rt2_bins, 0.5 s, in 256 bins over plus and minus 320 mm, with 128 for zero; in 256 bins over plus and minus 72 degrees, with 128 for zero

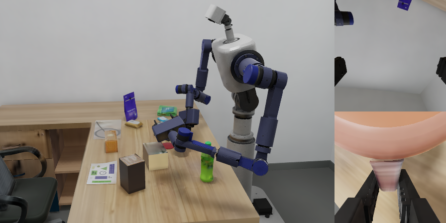R 246 -28 98, 14 52 -84, 47 -78 -40, 15. L 400 142 273, 16 -98 10, 94 12 -31, 81. Camera 562 1773 913, -10 -93 -34, -99 11 0

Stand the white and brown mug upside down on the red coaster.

0 146 89 116 96 109 129 255 128 128 128 128 128 128 1
